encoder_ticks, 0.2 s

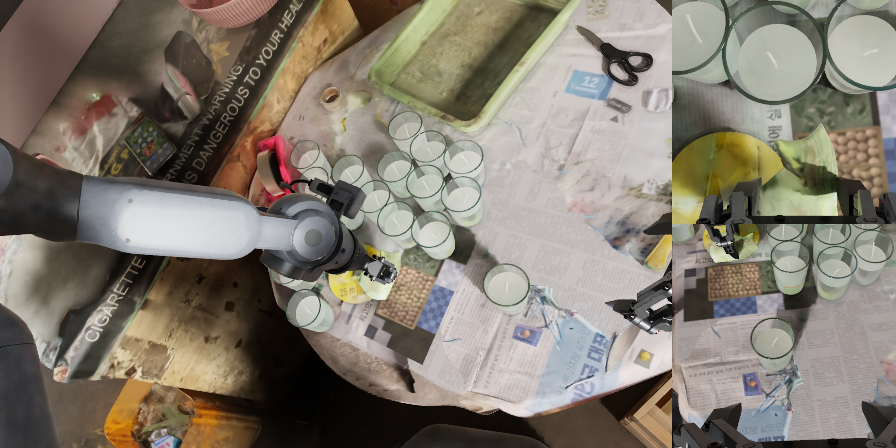R joints -55 -27 16 124 71 -29 -44, 348 -252 284, 22 43 -87, 89 -46 0, 89. L joints 130 67 -65 -108 -148 20 -34, 416 102 59, 14 -5 -99, -43 -90 -2, 55. Camera 160 -177 851, 37 40 -84, 13 -91 -38
1426,1744,2230,3453,2859,1719,1542,89,3531,2808,1305,822,363,2274,1666,55

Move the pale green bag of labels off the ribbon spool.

1426,1744,2230,3453,2859,1719,1542,89,3636,2884,1200,834,314,2214,1556,14
